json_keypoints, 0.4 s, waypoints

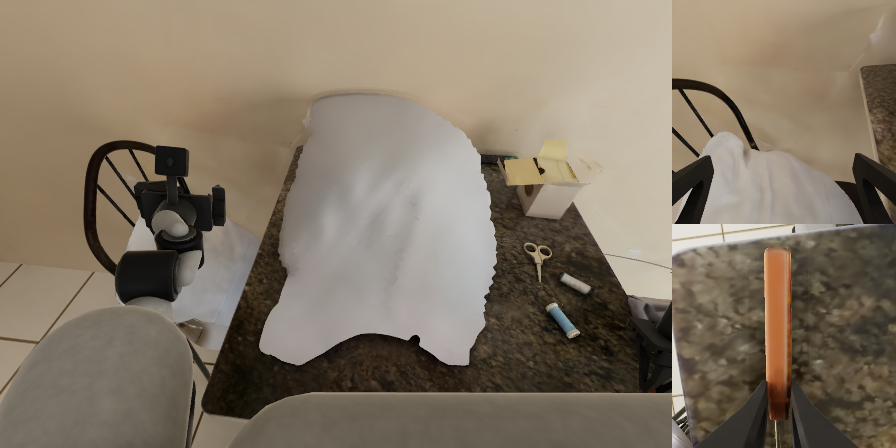R 241 -412 37, -39 10 -92, 25 97 0, 14. L 537 327 172, 96 13 -23, 9 -98 -17, 89. Base. Camera 65 62 560, 70 0 -71, 0 -100 0
{"right": {"points": [287.7, -423.6, 146.5, 236.9, -428.0, 36.6, 245.5, -395.1, 36.5]}, "left": {"points": [421.2, 312.1, 199.7, 541.6, 273.7, 162.2, 532.1, 380.8, 181.1]}, "base": [0.0, 0.0, 0.000]}

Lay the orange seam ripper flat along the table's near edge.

{"right": {"points": [282.9, -420.6, 136.3, 232.7, -423.2, 26.9, 235.5, -403.4, 27.0]}, "left": {"points": [421.2, 312.2, 199.6, 541.6, 273.6, 162.1, 532.2, 380.8, 181.0]}, "base": [0.0, -0.1, 0.000]}
